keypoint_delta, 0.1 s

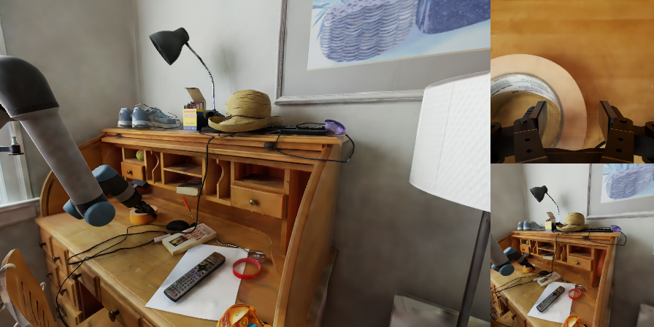R -432 404 866, 33 79 52, 85 0 -53, 45. Camera 444, 0 18 98, 100 -1 0

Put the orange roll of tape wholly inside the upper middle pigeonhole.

R500500500534500479466500522
